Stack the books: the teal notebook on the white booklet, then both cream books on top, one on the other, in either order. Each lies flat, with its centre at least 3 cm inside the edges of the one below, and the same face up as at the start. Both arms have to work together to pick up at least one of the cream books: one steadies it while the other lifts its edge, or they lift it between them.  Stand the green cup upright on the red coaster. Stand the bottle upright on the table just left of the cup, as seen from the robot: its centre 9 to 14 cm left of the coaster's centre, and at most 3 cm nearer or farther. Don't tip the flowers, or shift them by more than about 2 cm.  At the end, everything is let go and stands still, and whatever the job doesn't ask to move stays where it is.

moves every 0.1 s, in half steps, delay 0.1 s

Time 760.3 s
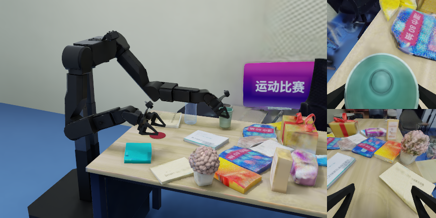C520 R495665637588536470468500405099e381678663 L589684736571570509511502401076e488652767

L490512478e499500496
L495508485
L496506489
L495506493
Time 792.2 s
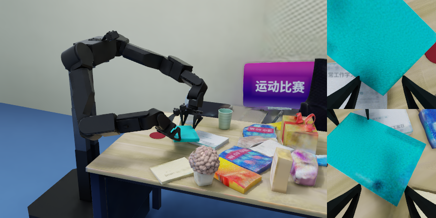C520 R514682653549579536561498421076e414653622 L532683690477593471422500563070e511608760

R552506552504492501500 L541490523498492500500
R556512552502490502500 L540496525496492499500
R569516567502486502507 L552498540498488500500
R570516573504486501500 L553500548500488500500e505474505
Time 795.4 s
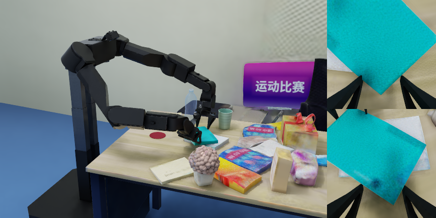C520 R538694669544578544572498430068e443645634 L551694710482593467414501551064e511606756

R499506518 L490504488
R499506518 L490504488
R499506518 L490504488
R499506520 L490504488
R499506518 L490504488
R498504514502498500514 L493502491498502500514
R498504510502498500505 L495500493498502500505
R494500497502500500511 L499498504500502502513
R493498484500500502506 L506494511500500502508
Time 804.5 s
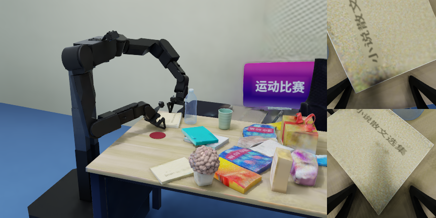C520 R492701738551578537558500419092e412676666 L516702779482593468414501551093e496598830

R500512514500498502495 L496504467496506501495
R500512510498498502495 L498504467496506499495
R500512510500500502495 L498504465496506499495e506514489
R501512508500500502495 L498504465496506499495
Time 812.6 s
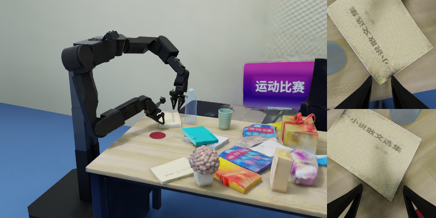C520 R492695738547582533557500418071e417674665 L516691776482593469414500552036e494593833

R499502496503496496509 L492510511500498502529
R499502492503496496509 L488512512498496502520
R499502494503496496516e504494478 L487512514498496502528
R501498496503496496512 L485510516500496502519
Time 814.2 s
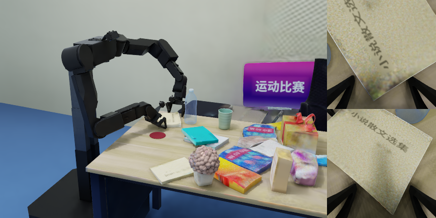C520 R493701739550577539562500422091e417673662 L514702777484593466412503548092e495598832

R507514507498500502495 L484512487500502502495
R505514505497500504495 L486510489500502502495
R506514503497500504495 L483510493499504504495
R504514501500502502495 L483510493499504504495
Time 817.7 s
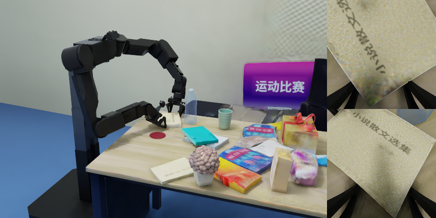C520 R493701740549578539563500422082e418673663 L513702777484594469412501548070e495599831

R502470500 L486472475493502503500
R499452496 L481458468493502503500
R497438491505500495500 L480448464494504501500
R497426483507500493500 L477444455492504501500
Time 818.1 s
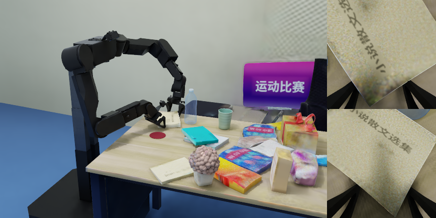C520 R491699738546582536562499422081e418673661 L511698775483594470412500547069e494597832

R496420479508500491500 L478442451492502501500
R497422471508498489500 L475444445492502501500
R498424467508494489500 L472446438492500499507
R500428455508492491500 L469448432492498499500
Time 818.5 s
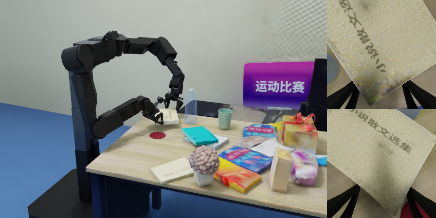C520 R488692731544582537564500423081e416672655 L507691769484594470411499545068e494594833

R500428451508490491500 L470448428492496501500
R506426444506490489500 L475448421490496500500
R509428439506492489500 L481448413490498498500e511506486
R511444459506496489500 L488462431492504497500e511508486
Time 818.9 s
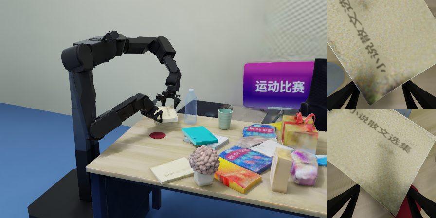C520 R487684720542581541569502428080e416667644 L504684759486594469408499538067e494593833

R513450458504496490500e509470449 L490466427490502498500
R512450457505492495500e512462443 L486468427496498501500
R515452458502494490500 L488470429492504501507
R520454457504496490500 L497464422490508498500
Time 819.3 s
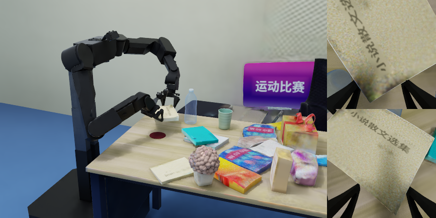C520 R488680710541581542571500429080e417662634 L504680750488594468406500535065e497594829

R526452458505494493507 L503464423494502501500
R527456460504496490500 L505468428492504499500
R536466458503498492500 L518466422490506496500
R540470458505496495500e519460463 L522470423492504499500
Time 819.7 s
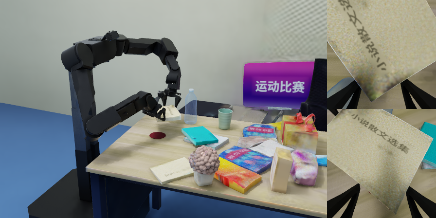C520 R491676702540580544573501432080e417657627 L506677743488594468406499533064e500594824

R539470464503500494500e520464467 L519472428492504499500
R545474461501500494500 L527472426492504499507
R548482468505496497500 L530478430494504501500
R542482471503500494500 L526480433492506499500e522512455
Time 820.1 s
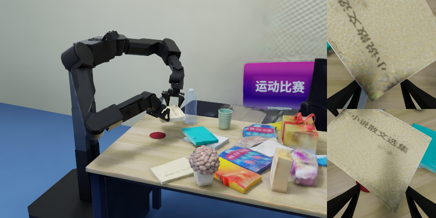C520 R498674693539580545575501433079e420650621 L512676734488594468405499531063e504594817

R548480470503502494500 L534476431492506497500e520510453
R556482471505498495500 L540482432492504501500
R546480480505498495500 L527490440494502501500
R548484480505502495507 L533488441492502499500
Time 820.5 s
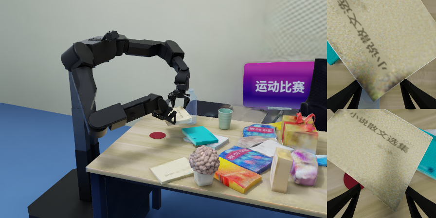C520 R506674685540581543574500433078e424646619 L520675727489594467405500532062e508596809

R552486483507498495500 L537486441492504501500
R565486475505500497500 L553488432494502499507
R571488478 L558486437494500499500
R565494489507500497500 L554490447494500499500
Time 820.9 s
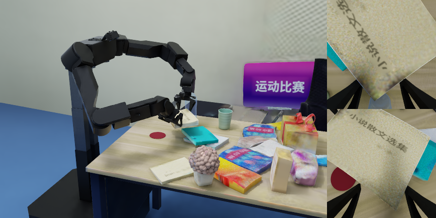C520 R515675679540580544575499433077e429642619 L528676721488594467405499532061e511597800

R564496493507498497500 L551494450494500499500
R560498494 L549494450494502497500
R560498496 L549494452494500497500e508512444
R557500498503498496507 L547494453494500499507e507514446
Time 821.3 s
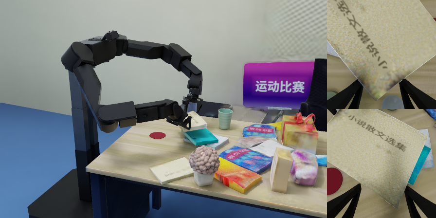C520 R525677674540579546575501433076e436638620 L538677716489594467405500532059e513598790

R557500498 L543498453492498501500
R550504503 L538504458
R548504506502496498500 L535502461
R541510507 L531508463496498499500
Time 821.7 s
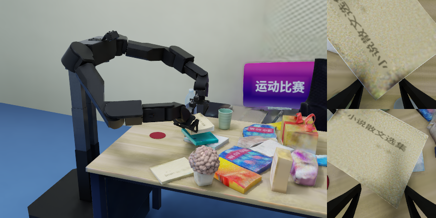C520 R534680671540579546575501434075e442635623 L546679713489593466405500531059e513599782

R537514509 L525516464
R524522514 L509522469
R515522519 L501522474
R511514520503496496500 L498518477496502501507
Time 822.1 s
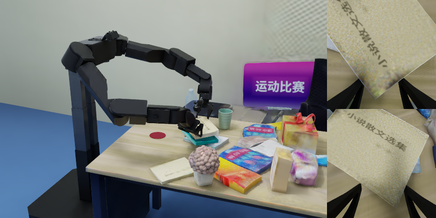C520 R537685669540579546575500434074e447633625 L550684711490593466404501530057e514601776

R509502520503496496500 L496508477
R509500520 L494506477
R508500522503496496500 L493508481
R506502523503496496507 L491512480
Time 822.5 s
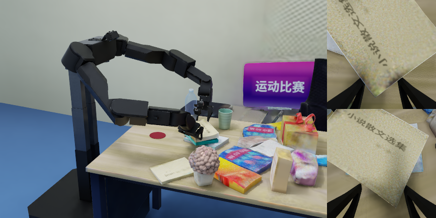C520 R538688668540579546575500434074e447633626 L551686711490593465404501529055e513603774

R506504523 L489512480498502502507
R504506523 L489510480
R502510521 L489508480
R502508521 L488504478
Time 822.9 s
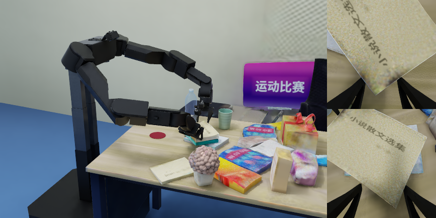C520 R538688668541578547576500434073e448633627 L551688712490593464404501528054e513604773

R502506521 L488504478
R502504523 L488504478
R502504523 L486504477
R502504521 L486504475
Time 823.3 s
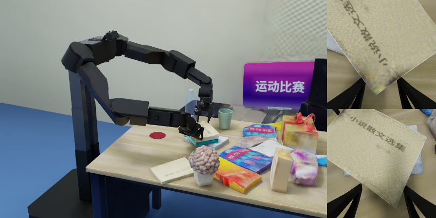C520 R539688668541578547576499435073e448633627 L551688712490593464404501528054e513604773

R502504523 L486504477
R502504523 L486504477
R500504522 L486504477
R500504522 L486504477
R500502522 L486504477
R500504522 L486504477
R500504522 L486504477
R500502522 L486504477
R501502518502496500514 L489504482498504502514
R500502514 L490502486
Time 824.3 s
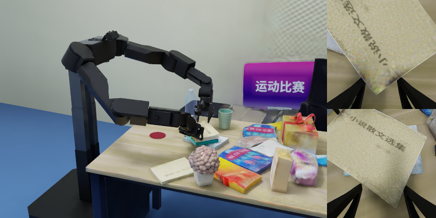C520 R539688668541578547576499435075e448633627 L552688711490593464404501528056e513604773

R499500504500498500508 L497500495498504502511
R495498491 L505500509
R495496485500498500509 L509498516502500498519
R494494479500500500509 L514496523502500498518
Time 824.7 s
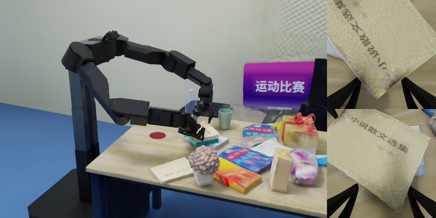C520 R538689670540578548577500436089e448633627 L551688710489592462405501531075e513604772

R494486475500502500510 L512486522502500500522
R495476471498502500505 L518474525504496499513
R497454471 L521454520501496496510
R500436480501504496500 L521442522
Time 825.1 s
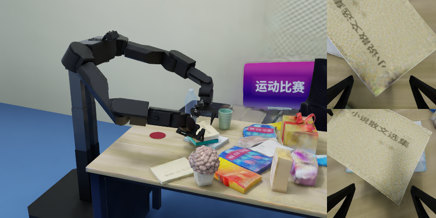C520 R536688667537580547577502436097e447632626 L551685711488592464405500532098e513602773

R502430476503508492500 L518446527
R499438471504512490500 L518454525
R491462460503520492500 L511468518
R485478457505524493500 L512478514
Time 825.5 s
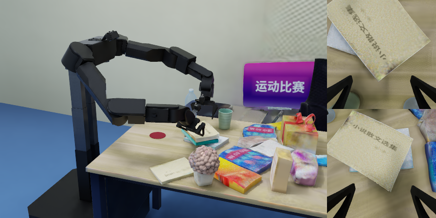C520 R537678663544578544571499429097e443633622 L552679712489593464405501532100e514599776

R477494457505526495500 L512484514
R477492455503528494500 L513486517
R480484454503528492500 L514486515
R480484454503528492500 L513488517
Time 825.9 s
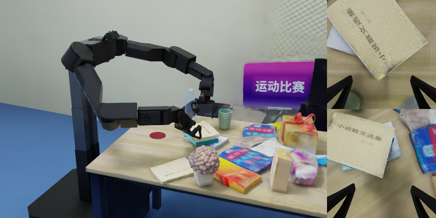C520 R534679655554576536555500416097e434637618 L551678712488593464405501532100e514598777

R480488450503528492500 L513488517
R478490450501528492500 L512490514
R477490445499530492495e448528493 L507494507
R477486445499530492495e450528497
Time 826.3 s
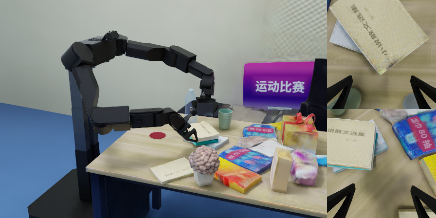C520 R532679648561575526538500408097e427641617 L553677714490592463405501530100e514598778

R479486446501532492495
R479486444499532494500
R478486441499532494500
R476486441499532492500
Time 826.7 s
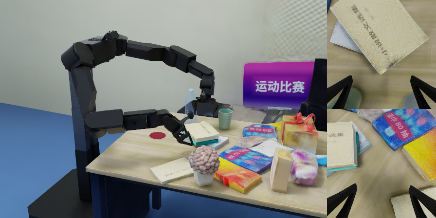C520 R528680637568572510513501401091e419647618 L553677714490592463405501530100e514597778

R474488439497532491500
R475488437497532493500
R477486435497534493495
R477484435497534491495
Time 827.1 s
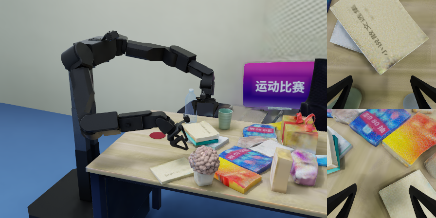C520 R524680626571570492489499401089e413650619 L553677714490592463405501531100e514597778

R476486439499534492500
R476490439499534494500
R478488441497536493500
R479488446499536494500
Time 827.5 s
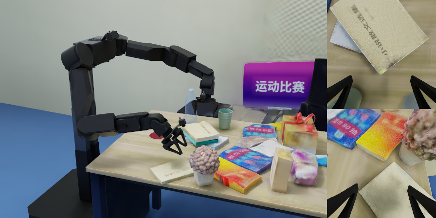C520 R520680614568568475467498406086e411652620 L553677714490592463405501531100e514597778

R483490456501532492495
R485492459499528494495
R486494463499522496500
R490498476500514498500
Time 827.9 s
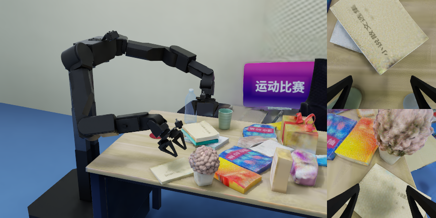C520 R517678606564565459447499415081e411655622 L553677714490592463405501531100e514597778

R490502476500514498500e498510512
R488502474500514498500
R488504476502514498500
R488504476500512500500
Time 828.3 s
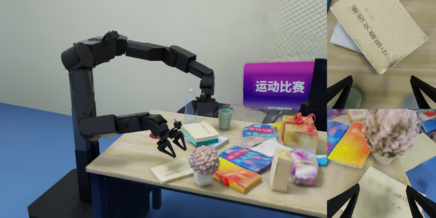C520 R516678602561565454441500420081e411656624 L553677714490592463405501531100e514597778

R490502476500512500500
R493500484500508500500
R493498483500508498500
R492496478498510498500
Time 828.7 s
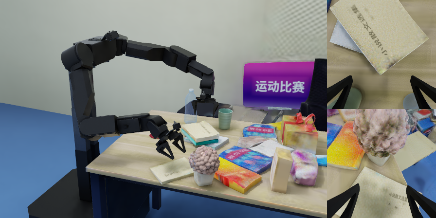C520 R515679600559565451437499423081e411656624 L553677714490592463405501531100e514597778

R493498481500510498500
R496498487
R498496489
R497496491
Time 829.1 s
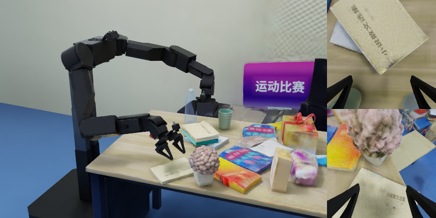C520 R514679599557564449434499425081e412656625 L553677714490592463405501531100e514597778

R498496489
R497496491
R497498493
hold
hold
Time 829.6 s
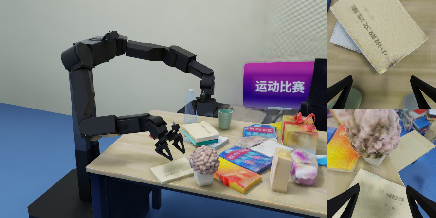C520 R514679598557564449434500425081e412657625 L553677714490592463405501531100e514597778

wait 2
R500508500
R500516500
R500534502
R499550506
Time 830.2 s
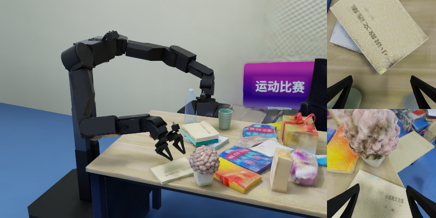C520 R514680597558562447433500426081e412657626 L553677714490592463405501531100e514597778

R495566507
R495568507
R493546503
R494538501
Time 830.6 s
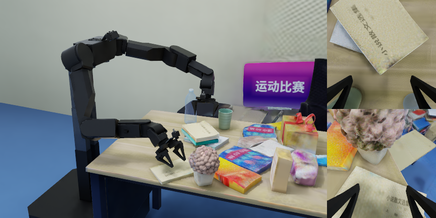C520 R514690597557563447433499426081e412659628 L553677714490592463405501531100e514597778

R498534502
R497532506
R495534507
R497528506
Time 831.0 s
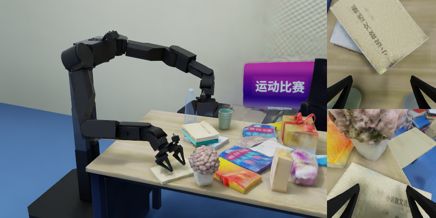C520 R514693597557563447433499426081e412660629 L553677714490592463405501531100e514597778

R495528503
R495528505
R497526506
R497524506
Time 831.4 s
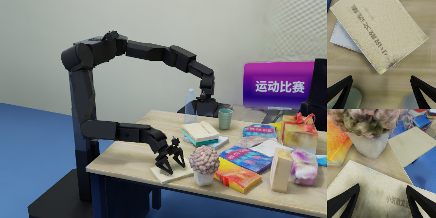C520 R514696597557563447433499426081e412661630 L553677714490592463405501531100e514597778

R497522508
R495524507
R495524507
R493524507
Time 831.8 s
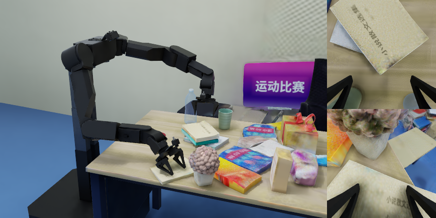C520 R515697596558562447433499426081e412661630 L553677714490592463405501531100e514597778

R493524507
R493524507503500505500
R493524507503500505500
R492524509503500505500
R493522507503500505500
R493522507503500505500
R493522507503500505500
R493522507503500505500
R493522507503500505500
R493522507503500505500
R493522507503500505500
R493522507503500505500
R491522507503500505500
R491522507503500505500
R493522507503500505500
R487522514503500505500
R484522522503500505500
R476522543503500505500
R469522562503498505500
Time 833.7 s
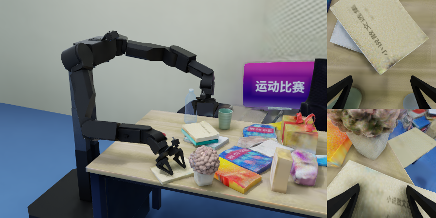C520 R513697597557562446431500427081e411662631 L553677714490592463405501531100e514597778

R466522579503494505500
R466522588503494505500
R467522594503492505500
R471524596506492503500
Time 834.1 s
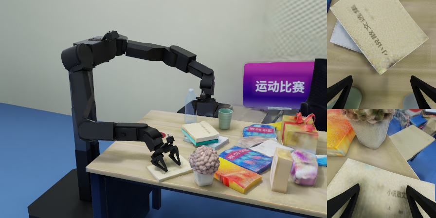C520 R507697606556561444430499429081e406665635 L553677714490592463405501531100e514597778

R469524596506492503500
R469524596505492505500
R467524598505492505500
R467524596505492505500
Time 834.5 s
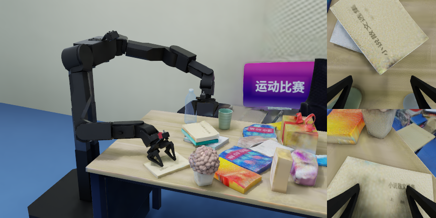C520 R503696616556561444430499429081e403668639 L553677714490592463405501531100e514597778

R465524595505492505500
R465524595505492505500
R465524595507492505500
R465524595507492505500
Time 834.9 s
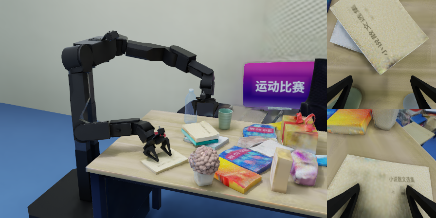C520 R497696629557560444430499429081e399672645 L553677714490592463405501531100e514597778

R463524595505492505500
R461524595507492507500
R464520587507492507500
R468516578507492505500e473516540
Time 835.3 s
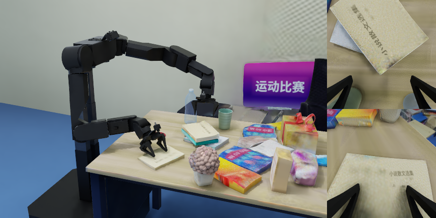C520 R493696641557561444430499428081e396674650 L553677714490592463405501531100e514597778

R476502559505492505500e481510529
R483488542507494505500
R490472521504492503500 L497498495
R496458511500488500500 L495496493
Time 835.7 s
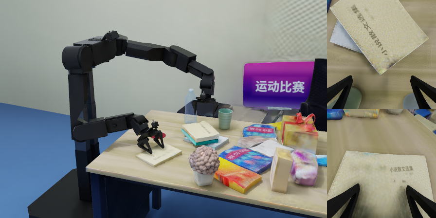C520 R490696647555565448432499427081e394675653 L553677714490592463405501530100e514597778

R498456500498476498500 L487492481500500502500
R499454482497470493500 L482488473502498500500
R495462473499466496500 L476488465
R494466477499464496500 L468486460500500500500
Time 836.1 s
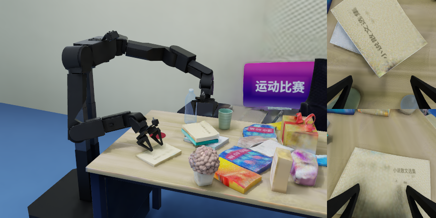C520 R489694649561568459445499416081e391672646 L551676712490593465404500528100e514597778

R492468474497466495500 L466486460
R493468468497466495500 L464488459500500500500
R493472470497466495500 L464488459
R494470466495468495500 L461490459498502500500
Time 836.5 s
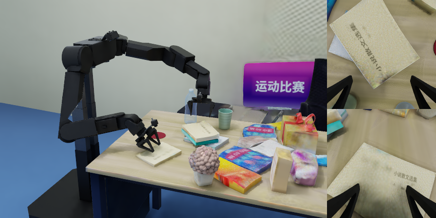C520 R488693646569569478469500405081e384665633 L546674705491593465403500525100e514597778

R493474470496470497500 L459492454498500500500
R495474471496470497500 L455494454
R497476471496470497505 L453496453498502502500
R496480467494472497505 L452500451e498522487
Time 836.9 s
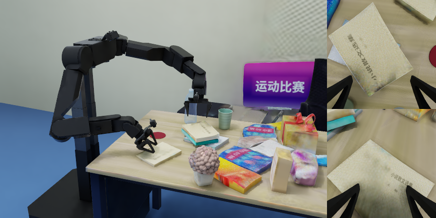C520 R486692644572570497495502400083e379656621 L542672699494593465402502521100e514598778

R499482459494476499500e490454456 L445504446499502504500e497528483
R501484460494476499500 L441508441
R503484460496476499500 L438506438497506504500
R499486459496476501500 L440502439496504501500
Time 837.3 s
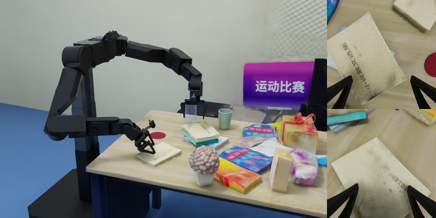C520 R486692641571570510512502401085e378649614 L536673694495594465402501518100e514601777

R499486457494478499500 L441504443
R498488463494476499500 L439508445497506504500
R496492467496476501505 L441510443497504504500
R496492465495478503505 L441510443
